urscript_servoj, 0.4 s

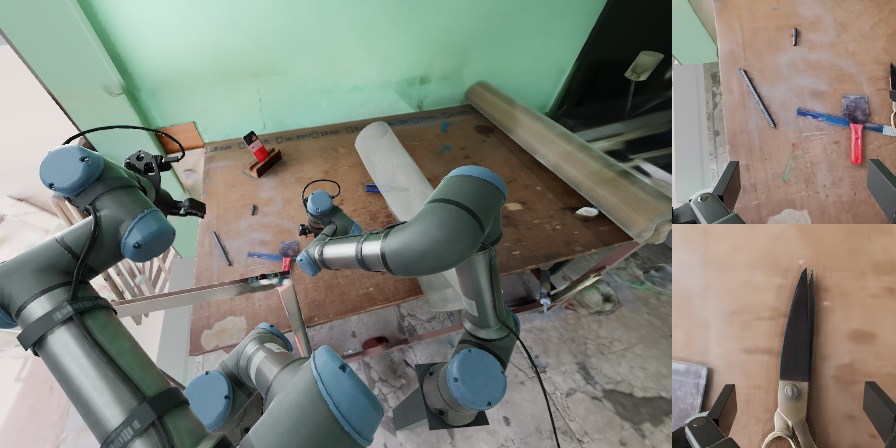R joints -42 -118 -107 -28 78 38, 576 55 51, 35 9 -93, 14 -99 -4, 88. L joints -44 -54 -111 -84 70 39, 377 369 411, 48 -1 -88, 2 -100 2, 88. Camera -110 4 923, 64 -2 -77, -7 -100 -3
servoj([-0.7363, -2.0558, -1.8594, -0.4855, 1.3682, 0.6547]) # right
rq_move(0) # right
servoj([-0.7741, -0.9440, -1.9431, -1.4617, 1.2163, 0.6887]) # left
rq_move(0) # left

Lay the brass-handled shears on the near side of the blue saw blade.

servoj([-0.7341, -2.0788, -1.8669, -0.4552, 1.3675, 0.6561]) # right
rq_move(84) # right
